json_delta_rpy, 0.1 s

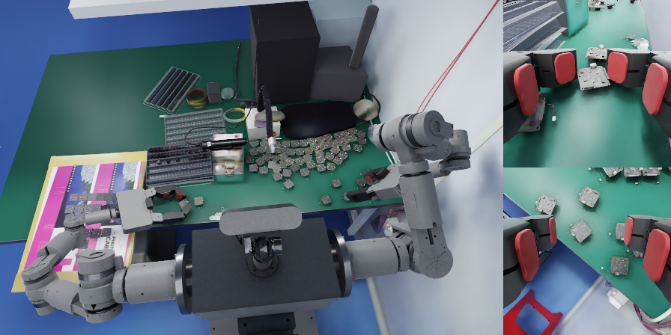R 368 -462 110, 33 27 -90, 63 -78 -1, 106. L 427 284 26, 26 -89 -36, -96 -26 -6, 15. Camera -160 24 1284, 50 -3 -87, -10 -99 -2

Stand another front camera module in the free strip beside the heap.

{"left": {"position": {"x": -0.1, "y": -0.4, "z": 15.1}, "grip": 0.05}}
